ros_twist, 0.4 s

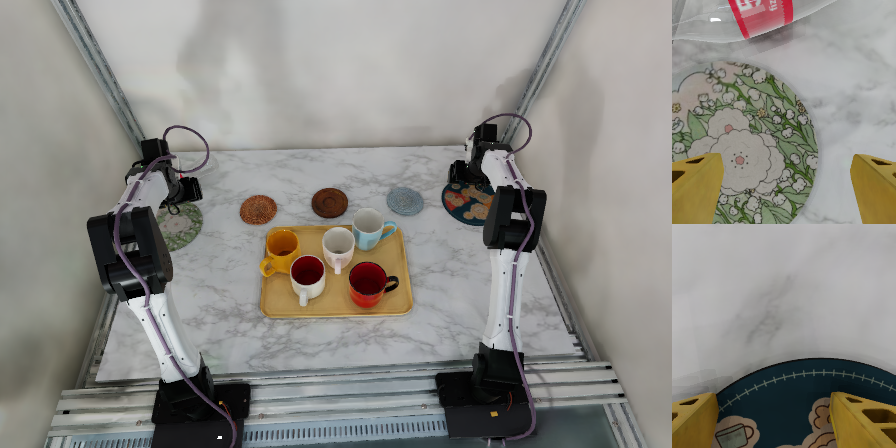R 597 -410 15, 44 -8 -89, -17 -99 0, 57. L 503 416 92, 49 13 -86, 26 -96 1, 63. Camera -166 36 897, 57 -4 -82, -5 -100 1

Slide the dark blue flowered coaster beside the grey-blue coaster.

right_twist: {linear: {x: -0.105, y: 0.025, z: 0.150}, angular: {x: -0.03, y: -0.22, z: 0.06}}
right_gripper: {position: 0.058}
left_twist: {linear: {x: 0.047, y: 0.035, z: -0.043}, angular: {x: -0.03, y: 0.21, z: 0.00}}
left_gripper: {position: 0.060}
